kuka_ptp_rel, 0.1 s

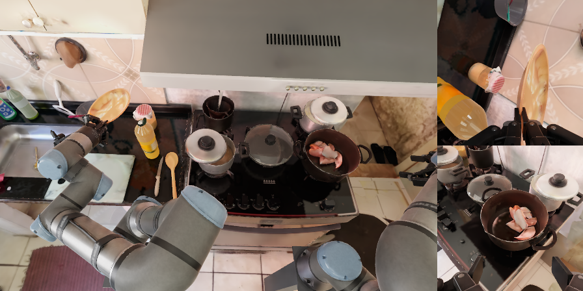R joints -139 -75 -112 -87 135 -97, 281 -602 334, 50 50 -70, 70 -71 0, 88. L joints -27 -56 -146 -33 37 -65, 446 467 309, 87 -5 -48, 47 36 81, 4. Camera -138 37 1062, 55 -1 -83, 2 -100 2

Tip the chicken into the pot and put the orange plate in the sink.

L: PTP_REL {A1 0.07, A2 -0.46, A3 0.23, A4 0.37, A5 0.38, A6 -0.33}
L: GRIP(0.0)
